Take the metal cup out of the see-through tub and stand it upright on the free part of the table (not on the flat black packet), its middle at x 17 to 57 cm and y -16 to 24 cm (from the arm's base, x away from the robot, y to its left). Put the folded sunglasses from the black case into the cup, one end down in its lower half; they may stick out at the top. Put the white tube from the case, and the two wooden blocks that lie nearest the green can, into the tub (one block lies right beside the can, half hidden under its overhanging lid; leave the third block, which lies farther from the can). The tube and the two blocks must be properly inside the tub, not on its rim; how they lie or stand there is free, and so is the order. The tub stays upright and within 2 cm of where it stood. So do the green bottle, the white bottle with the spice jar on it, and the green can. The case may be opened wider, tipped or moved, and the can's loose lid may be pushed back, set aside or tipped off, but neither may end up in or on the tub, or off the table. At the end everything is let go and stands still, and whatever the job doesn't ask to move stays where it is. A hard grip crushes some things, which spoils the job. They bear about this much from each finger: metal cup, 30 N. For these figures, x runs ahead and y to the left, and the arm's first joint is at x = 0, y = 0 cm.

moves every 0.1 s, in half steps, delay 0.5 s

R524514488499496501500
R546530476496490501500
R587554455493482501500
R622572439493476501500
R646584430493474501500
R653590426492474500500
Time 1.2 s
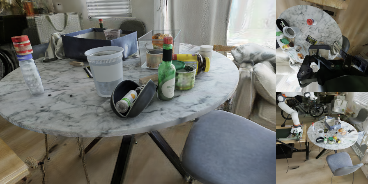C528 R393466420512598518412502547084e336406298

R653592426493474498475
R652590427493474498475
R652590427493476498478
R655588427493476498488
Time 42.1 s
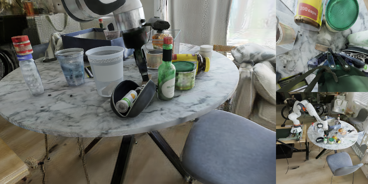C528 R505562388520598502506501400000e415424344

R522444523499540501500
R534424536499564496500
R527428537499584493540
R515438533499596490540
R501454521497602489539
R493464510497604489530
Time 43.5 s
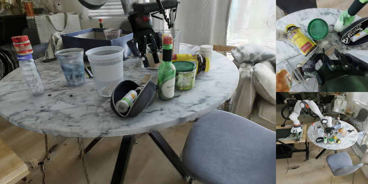C528 R512551393524595479418508443042e409426360

R488522534499540499500
R491508520499522501500
R494494508498512504500
R494484503500508506500
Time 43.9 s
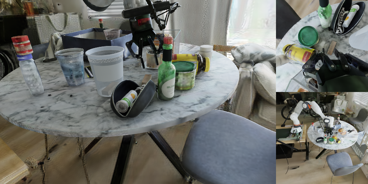C528 R510554396518593468402516491042e409431367

R491482503500506506500
R487482504501504507500
R487486504
R489490503
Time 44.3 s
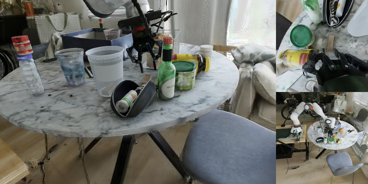C528 R509560400515592464403520511042e410438373

R492494500
R494494497
R497496497
R497496497
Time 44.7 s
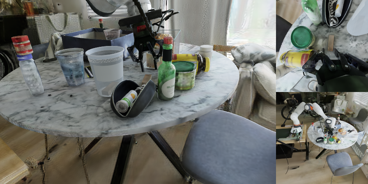C528 R509559400513592464403519515042e410438373

R497496497
R496496498
R496498498
R496500498
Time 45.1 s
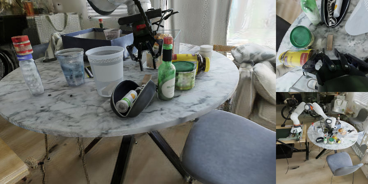C528 R508558401511592464403518515042e410438373

R496502498
R496502498
R496502498
hold
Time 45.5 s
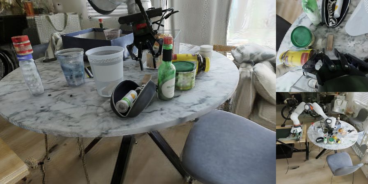C528 R509558401511592464403517514042e410438373

hold
hold
hold
hold
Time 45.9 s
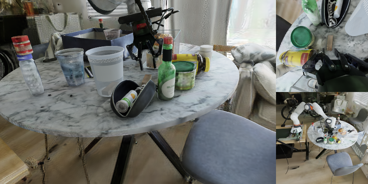C528 R508558401511592464403517514042e410438373

hold
R504518502
R506534500500504497500
R503544500
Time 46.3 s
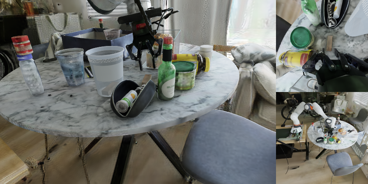C528 R508558400511592463402517514042e410438373

R501550501
R504544502
R507532504
R510520507
R511514509
R511512509
R511512509
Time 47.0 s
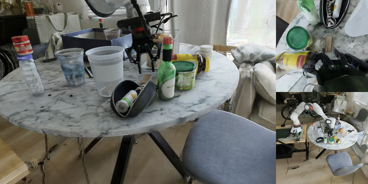C528 R507561399510592463402516514042e410439373

R510512507
R510512504
R508508503
R508502503
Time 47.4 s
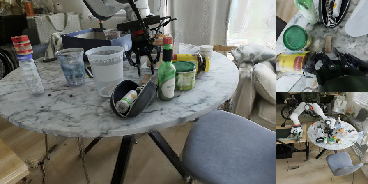C528 R506563399510592463402516514042e410439374

R507498502
R506496500
hold
hold
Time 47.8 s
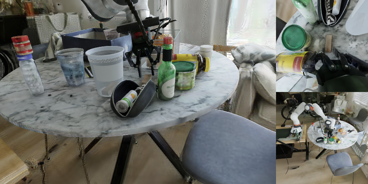C528 R507564400511593464403518516042e411440374

R500500494
R500500494
R500498494
R499498496
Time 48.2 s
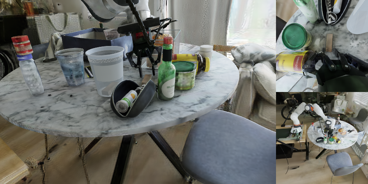C528 R508565400512593464403518516042e411441374

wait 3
R499498499499498501460
R499498499499498501460
R499498499499498501462
R500498500499498501471
R500498500500498500474
R500498500501498501474
R500500500501500501474
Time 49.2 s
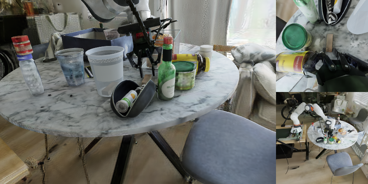C528 R508565400511592464403518516034e411441374

hold
hold
hold
hold
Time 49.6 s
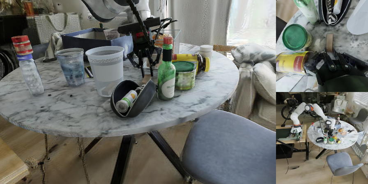C528 R508564400511592463403518516026e411441374

hold
R497500503
R497500503
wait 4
R494474497506500500490
R489448494513502499490
R478398488524502499490
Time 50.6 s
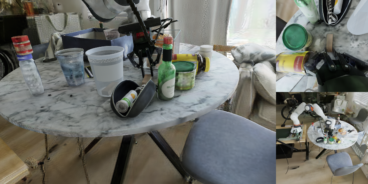C528 R508564400511592463403518516026e411440373

R464358479535502499490
R451326472544502500490
R440310466548504498490
R432312463555504497490
R426320463560504496490
R416368461565504496490
R409412460569506495490
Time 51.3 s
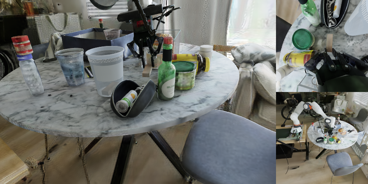C528 R509552399511596473403516519026e408432368

R380464446562506493490
R356498433554506493490
R359514433537506492490
R374514440526506492490
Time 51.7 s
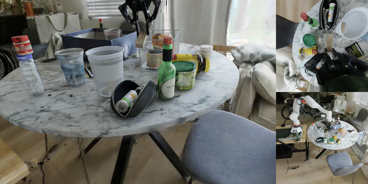C528 R503519396510599504404508526026e395411350

R413506458513506493490
R448502472507506493490
R475502480502506493490
R488504484500504494490
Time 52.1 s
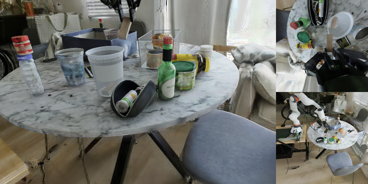C528 R490514391510594532404500529026e382403338

R495508486500504494490
R496508487500504494490
R495506489
R495502491
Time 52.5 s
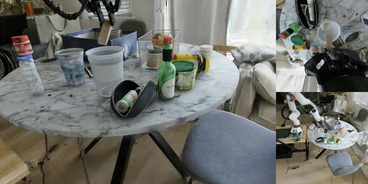C528 R478515387511591541404498529026e372399332

R497498497
hold
hold
hold
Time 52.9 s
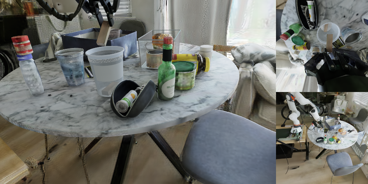C528 R478516385512591540405500530026e371399331

hold
hold
hold
hold
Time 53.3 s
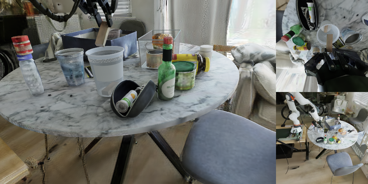C528 R477515384514590540405501531026e369399331

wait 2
R506532500
R508560503
R507594502
R507618499
R507622499
R508618500
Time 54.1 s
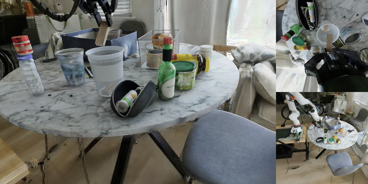C528 R477515385514590541405501531026e370399331

R507594502
R507572504
R511540509
R514518512
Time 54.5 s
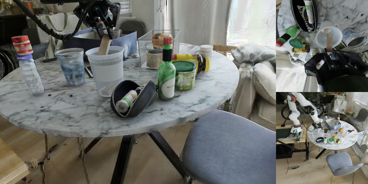C528 R477527385514590542405500531025e376400334

R514506514500500500514
R514500514500500500505
R512500513500500500505
R510502510
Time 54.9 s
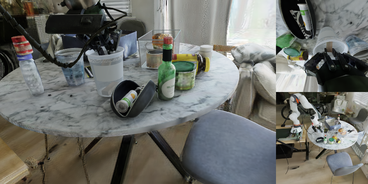C528 R476541383513591540405500532025e384404340

R507506504
R503506500
R503504497
hold
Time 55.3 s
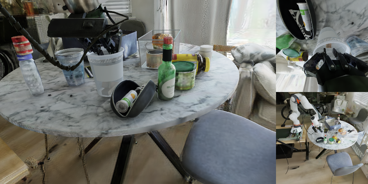C528 R477542384514591540405501531030e386404341

hold
hold
hold
R497498500
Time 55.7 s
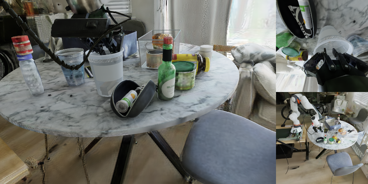C528 R477543385514591540405501531030e387405342

R497498500
hold
hold
hold
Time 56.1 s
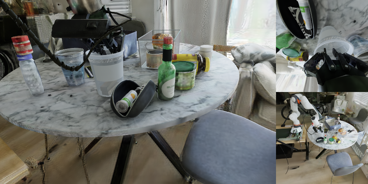C528 R478543385514591540405500532030e387405342

hold
hold
hold
hold
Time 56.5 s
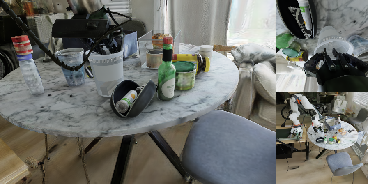C528 R478543385513591540405500532030e387405342

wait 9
R496500498
R496500498
R496500498
hold
hold
hold
hold
hold
hold
R499476496
R497454491
R502422470
R505400451
R515408423503500500514
R521426406504500502514
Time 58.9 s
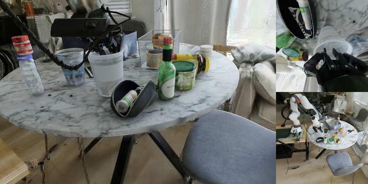C528 R477542385513591540405500531030e386404341

R525458404504498502511
R529484412
R545520413
R561546414500494500500
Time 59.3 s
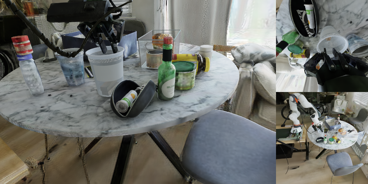C528 R479533381514591539405501531032e381402337

R574582430500494500500
R583612448500494500500
R578616475500494500500
R571610490500494500500
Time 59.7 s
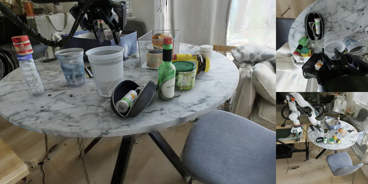C528 R481525366514591540405500532044e376400331

R558576500500494497500
R548544504502496496500
R539520507503496494500
R534508506503498494500
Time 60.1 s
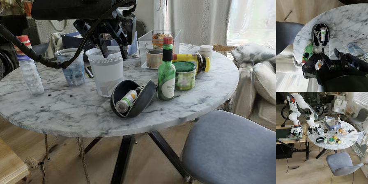C528 R487533355513591540405500532044e384403332

R530506505503498494500
R527508505503498494500
R521510502
R514510500
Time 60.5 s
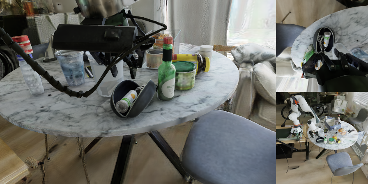C528 R491544354510592539405498530044e395408336

R508508500
R504504502
hold
hold
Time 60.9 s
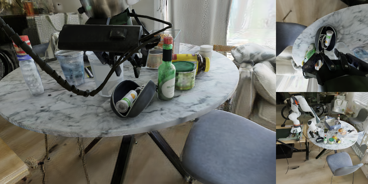C528 R493544354512591540405500530044e396409336

R497496500
R497496500
R497496500
R497496500
